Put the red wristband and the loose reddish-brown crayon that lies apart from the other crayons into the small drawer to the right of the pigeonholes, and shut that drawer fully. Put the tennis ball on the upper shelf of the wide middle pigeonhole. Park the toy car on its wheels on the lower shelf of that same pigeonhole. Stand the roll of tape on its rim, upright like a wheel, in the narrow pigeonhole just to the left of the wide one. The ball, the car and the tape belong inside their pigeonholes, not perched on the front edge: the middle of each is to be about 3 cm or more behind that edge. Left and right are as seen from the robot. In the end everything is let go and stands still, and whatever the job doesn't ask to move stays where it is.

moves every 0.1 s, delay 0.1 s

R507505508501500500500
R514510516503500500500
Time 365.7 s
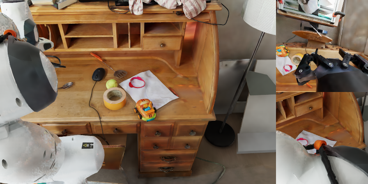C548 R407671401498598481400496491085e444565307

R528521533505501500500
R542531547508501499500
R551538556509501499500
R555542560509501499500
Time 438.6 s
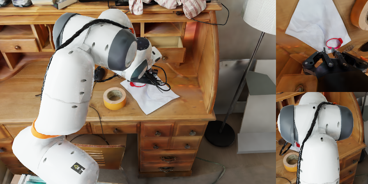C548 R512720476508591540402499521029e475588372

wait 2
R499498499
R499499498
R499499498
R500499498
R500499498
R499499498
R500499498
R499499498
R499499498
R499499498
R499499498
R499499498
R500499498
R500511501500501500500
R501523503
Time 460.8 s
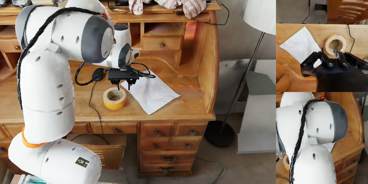C548 R485715450500600500400500499044e461576362

hold
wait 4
R499510500
R499520500
R498535501
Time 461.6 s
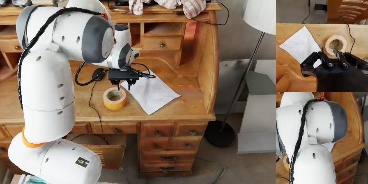C548 R485716450500600499400500498044e462577363

R499546502
R499546503
R501541503
R502531504
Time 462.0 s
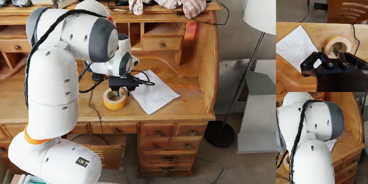C548 R484727450499600499400499497044e464581368

R502522505
R502512505
R502506505
R502501504501501499460
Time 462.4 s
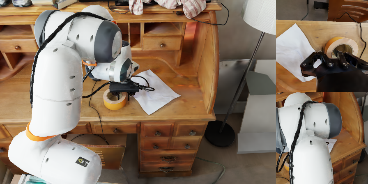C548 R484734450499600498400499497044e465585373

R502500503501501499460
R501499502501501499460
R501500501501501499469
R501500501501501499477
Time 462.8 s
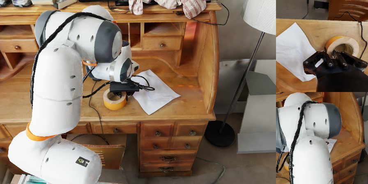C548 R484734451499600499400499497023e465585373

R501500501501501500477
R501500501501501500477
hold
hold
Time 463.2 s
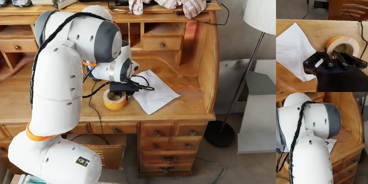C548 R484734451499600499400499498023e465585373

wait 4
R499489499500500499490
R499478499
R495466498500500490490
R492454498500500481490
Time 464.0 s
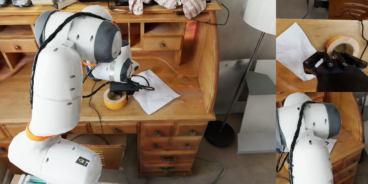C548 R485734451501600500400501498023e464585373

R485448495500500472490
R479446492500500468490
R478449489500501465490
R482451489500502464490
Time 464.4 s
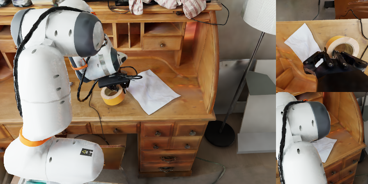C548 R481723453528596501404528497023e453580369

R486454490501502463490
R488457493501502463490
R489459496502502462490
R488461500502502461490
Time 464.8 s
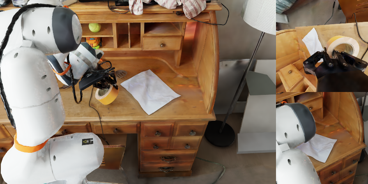C548 R474714450560580501420560497023e440578366

R488467503502501462490
R486473506502501463490
R485480507502501463490
R484484508502501464490
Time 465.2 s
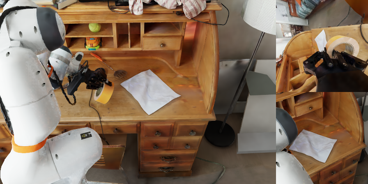C548 R468706448584555502446584498023e429581368

R482488508501501464490
R481490508501501464490
R484496508501501469490
R486502508502501475490
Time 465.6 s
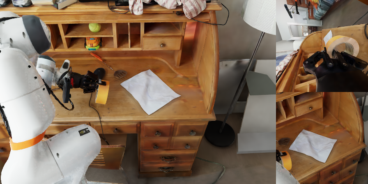C548 R463706448597526503474597499023e416593375

R492506508501501483490
R497506507501502489490
R500502506501502492490
R500499504501503494490
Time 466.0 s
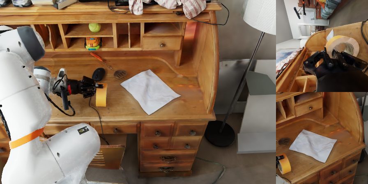C548 R460711449599511504489599499023e408604380

R500499502501502496490
R500499501500502497490
hold
hold
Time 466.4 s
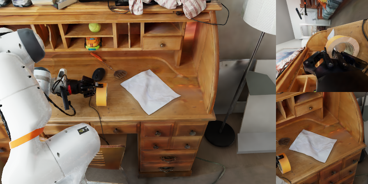C548 R460711450600509504491600500023e407607381

hold
hold
hold
hold
R500499498
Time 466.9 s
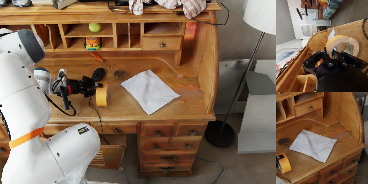C548 R460711450600507503493600500023e407608381

R500499498
R500499497
R500499497
R500499497
R500499497
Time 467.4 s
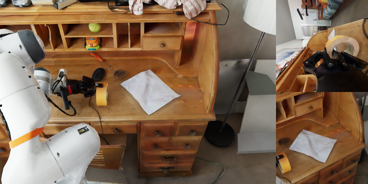C548 R460711450600507503493600500023e407608382

R500499497
R500499497
R500499498
R500499498
R500499498
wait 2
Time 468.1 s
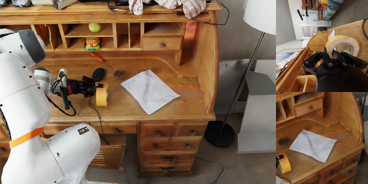C548 R460711450600507502493600500023e407608382

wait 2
R500499500500500500521
R500498500500500500521
R500498500500500500521
R500498500500500500515
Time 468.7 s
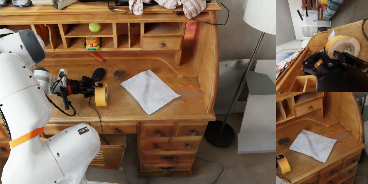C548 R460711449600507501493600500034e407608382

R489498500500499500506
R477497500
R465494500500499503500
R458491501500500506500
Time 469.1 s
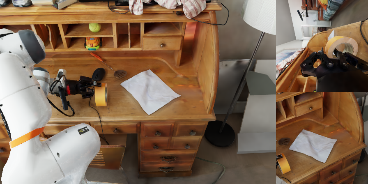C548 R457711449600508501492600500044e407608381

R468485502500500516519
R481480502500500525519
R497478501500500533527
R507479497500499538518
